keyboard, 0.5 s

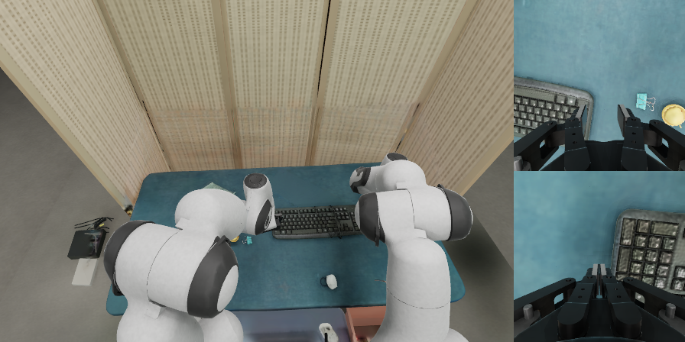R 494 1017 647, 5 100 -4, -99 4 -14, 1. L 9 933 522, 10 99 7, -98 11 -19, 38. Camera 1077, -2 75 66, 100 3 0

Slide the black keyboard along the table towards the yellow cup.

R> d2 f19 s3 j1 x1 L> a4 r3 z47
